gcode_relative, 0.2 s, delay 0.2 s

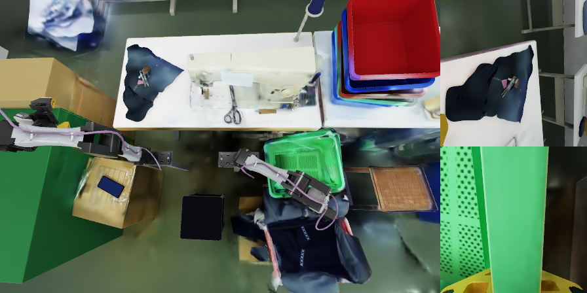R -159 -622 -146, 30 -24 -92, -95 -18 -27, 11. L 132 481 326, 80 14 -58, 59 -12 80, 93. Camera -116 -205 952, 19 8 -98, 3 -100 -7

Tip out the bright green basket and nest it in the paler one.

T1 G91 G1 X8.6 Y-2.1 Z-0.2 A0.0 B-0.3 C0.0 S0.0
